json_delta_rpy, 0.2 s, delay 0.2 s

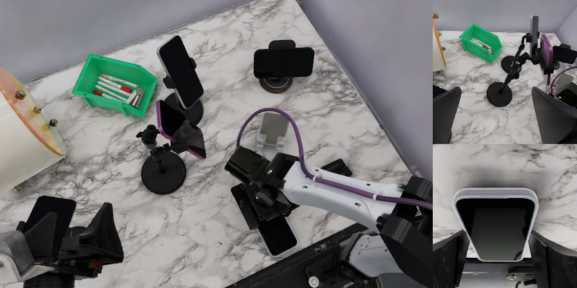R 174 -186 15, -1 0 -100, 1 -100 0, 76. L 268 134 350, 93 -33 -13, -29 -92 28, 89. Camera 121 -16 853, 30 -15 -94, -41 -91 1

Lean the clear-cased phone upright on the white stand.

{"right": {"position": {"x": 11.4, "y": -2.6, "z": 23.7}, "rotation": {"roll": -0.6, "pitch": -5.3, "yaw": -2.3}, "grip": 0.40}, "left": {"grip": 1.00}}
